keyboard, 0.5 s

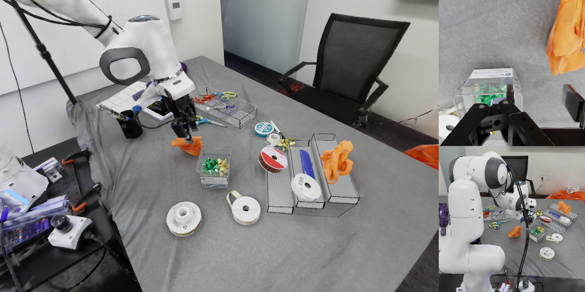R -125 451 551, 16 99 -3, 19 0 98, 57. Camera 599, -5 68 73, 100 8 0

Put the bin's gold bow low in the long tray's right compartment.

> d42 s40 i1 q2 j4 x1
